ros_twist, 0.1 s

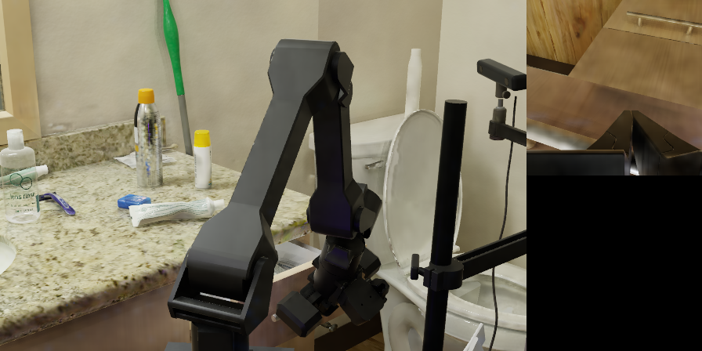R 433 -94 -97, 51 17 -84, -71 63 -31, 0. Camera -641 -105 467, 95 9 -30, 10 -100 0

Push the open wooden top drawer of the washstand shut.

twist: {linear: {x: 0.030, y: 0.041, z: -0.006}, angular: {x: 0.00, y: 0.00, z: 0.00}}
gripper: {position: 0.000}
